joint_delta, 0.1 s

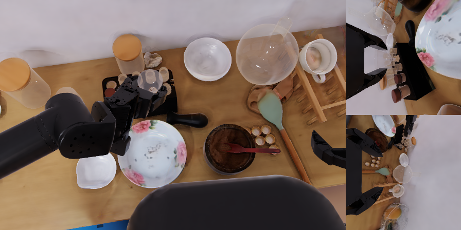R joints 56 -8 -44 -158 -24 47 32, 264 -345 246, 79 19 -59, 24 -97 0, 94. L joints -53 47 -78 -114 -95 -30 -43, 460 46 140, 61 -35 -71, 50 86 1, 63. Camera 124 32 916, 30 -4 -95, -14 -99 0

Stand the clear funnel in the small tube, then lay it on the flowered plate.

L506497497506493505505478
